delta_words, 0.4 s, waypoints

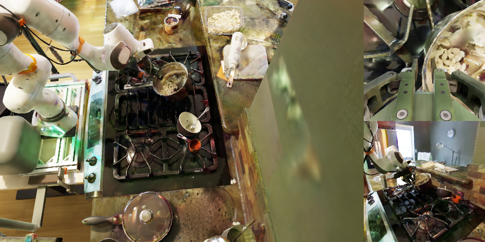R -125 1012 750, 47 88 -3, 73 -41 -54, 21. Camera 1110, -1 89 45, 100 1 0

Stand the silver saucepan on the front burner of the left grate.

R up 6 near 2 tipaway 0 close 21
